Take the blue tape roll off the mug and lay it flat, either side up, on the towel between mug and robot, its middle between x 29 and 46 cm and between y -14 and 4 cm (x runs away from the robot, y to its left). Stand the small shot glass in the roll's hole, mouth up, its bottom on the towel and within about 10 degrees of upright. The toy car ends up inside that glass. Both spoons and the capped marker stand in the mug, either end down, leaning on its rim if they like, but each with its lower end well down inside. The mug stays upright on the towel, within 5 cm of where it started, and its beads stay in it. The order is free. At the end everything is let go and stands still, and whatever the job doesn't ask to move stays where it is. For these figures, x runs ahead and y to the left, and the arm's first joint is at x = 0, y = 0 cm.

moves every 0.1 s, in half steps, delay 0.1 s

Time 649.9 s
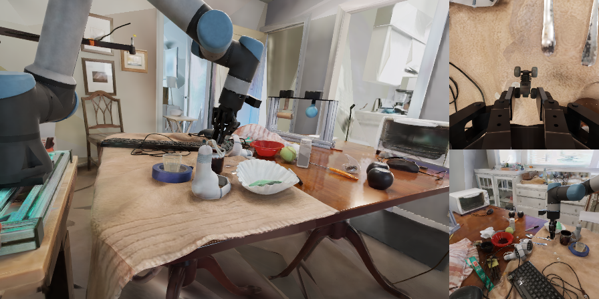C514 R494534432473595514553526420024

R504494498
R504496498
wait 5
R495502498496498502490
R476508488490494506490
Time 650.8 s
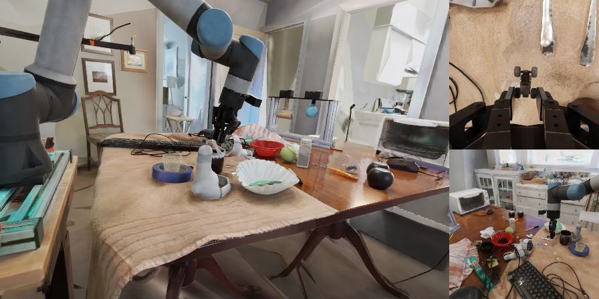C514 R494533431474596513553526420024

R452516477477486512490
R428520460466478518490
R410518448455470523490
R402510434448464526490
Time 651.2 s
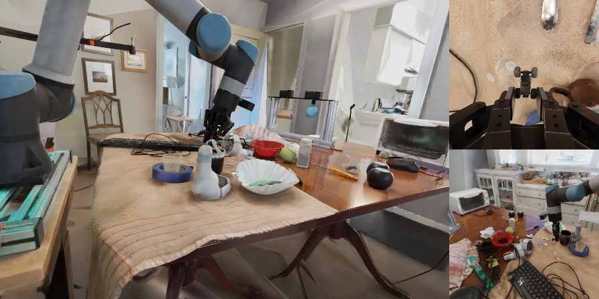C514 R486536426466594495560518422024

R403498427443456525490
R414484423442450526490
R428470424442448526490
R448460431445446525490
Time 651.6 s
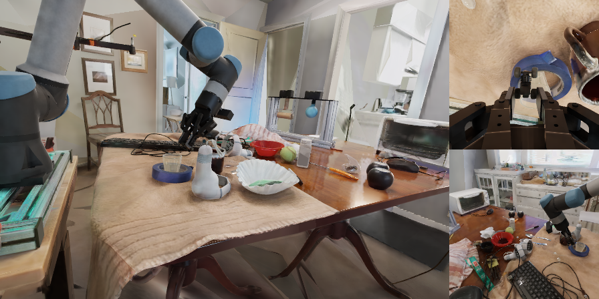C514 R470534412460578453578503438024

R465456441449448523490
R479456454456450520490
R491460467463456515490
R496470480472466511490
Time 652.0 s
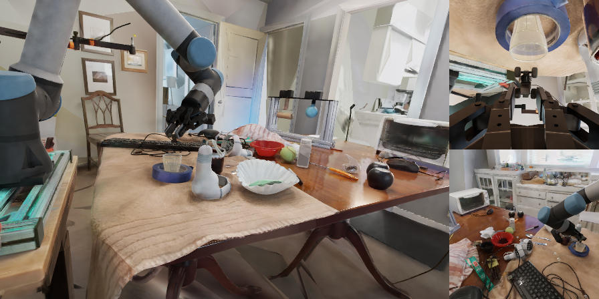C514 R465525402472554420594499466024

R500482489481480508490
R496494495492492506490
R495502498
R496504500
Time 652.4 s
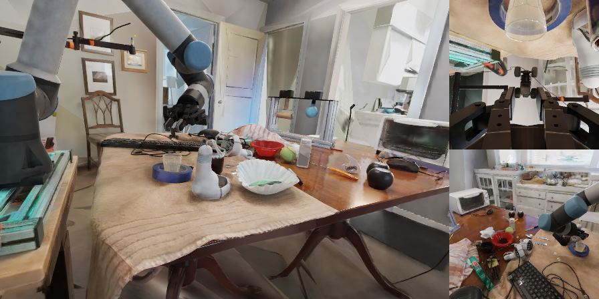C514 R465522400480544412598500478024

R496504500
R496504500
R496504502
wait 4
R499512498506500498490
R501524497511500495490
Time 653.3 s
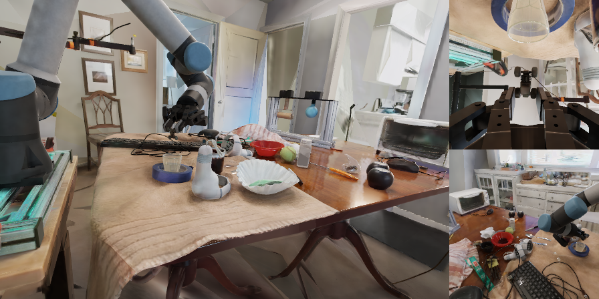C514 R464522400480544412598500478024

R501532497512500497490
R501532497510500498490
R501532497508500499490
R501532497509500496490
